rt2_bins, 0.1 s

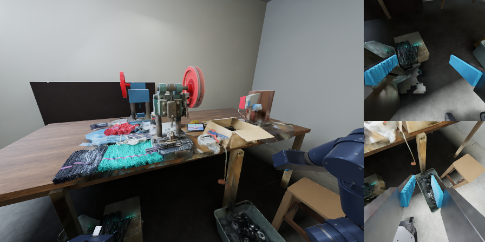R 567 -423 100, 66 -10 -74, -15 -99 0, 27. L 568 398 -329, 72 -2 -69, -1 -100 3, 92. Base. Camera 133 -1 444, 95 0 -31, 1 -100 1

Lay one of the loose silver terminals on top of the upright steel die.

0 128 128 132 128 128 128 182 128 128 133 128 128 128 1 128 128 128
